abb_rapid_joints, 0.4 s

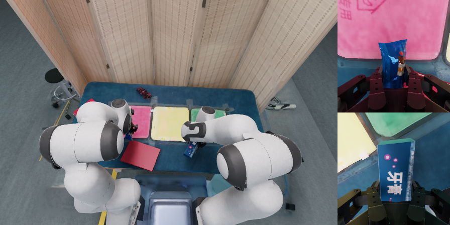R joints 26 1 -11 -154 13 146 -15, 357 -138 88, -17 9 -98, -46 -89 0, 46. L joints 12 2 -7 -154 1 156 -46, 412 288 89, 1 1 -100, 9 -100 -1, 33. Camera -87 17 1123, 55 2 -84, 7 -100 2
T_ROB_R: MoveAbsJ [26.0,0.7,-11.1,-154.0,13.5,145.6,-14.7], vmax, fine, tool0;
T_ROB_R: g_MoveTo 45.9;
T_ROB_L: MoveAbsJ [12.3,2.2,-6.7,-154.1,1.3,156.5,-45.8], vmax, fine, tool0;
T_ROB_L: g_MoveTo 32.6;

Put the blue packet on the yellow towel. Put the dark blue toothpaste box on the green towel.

T_ROB_R: MoveAbsJ [22.4,7.5,-13.5,-144.6,13.8,141.1,-21.6], vmax, fine, tool0;
T_ROB_R: g_MoveTo 6.1;
T_ROB_L: MoveAbsJ [7.0,7.6,-9.0,-146.8,3.1,154.0,-61.7], vmax, fine, tool0;
T_ROB_L: g_MoveTo 32.7;
